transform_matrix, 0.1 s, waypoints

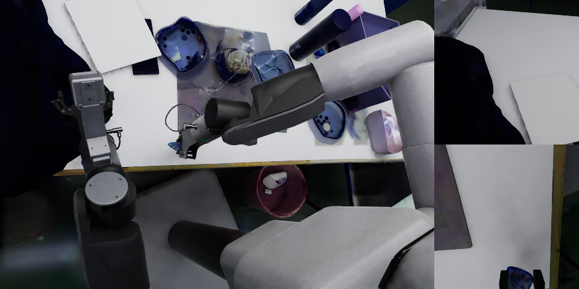R 308 28 55, -2 14 -99, -91 41 7, 23. L 467 215 185, 82 -12 -56, -14 -99 0, 70. Camera 261 277 849, 2 -40 -92, -38 -85 36
right matrix: -0.417 -0.909 -0.018 0.308 -0.901 0.411 0.137 0.028 -0.117 0.074 -0.990 0.055; gripper: 0.023
left matrix: 0.558 -0.144 0.817 0.467 -0.079 -0.990 -0.121 0.215 0.826 0.003 -0.564 0.185; gripper: 0.070

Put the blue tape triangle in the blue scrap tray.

right matrix: -0.465 -0.885 -0.027 0.296 -0.866 0.448 0.223 0.025 -0.186 0.127 -0.974 0.060; gripper: 0.019
